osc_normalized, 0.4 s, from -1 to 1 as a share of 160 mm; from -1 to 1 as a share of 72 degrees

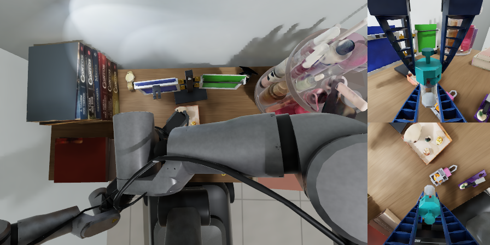R 289 55 141, 0 1 -100, -64 -77 0, 35. L 286 58 94, 69 -71 -10, -72 -70 1, 26. Camera 319 -39 700, 7 4 -100, -5 -100 -5

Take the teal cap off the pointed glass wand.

[-0.001, -0.001, 0.081, 0.000, 0.000, 0.000, 1.00, 0.001, -0.001, 0.003, 0.000, 0.000, 0.000, 1.00]
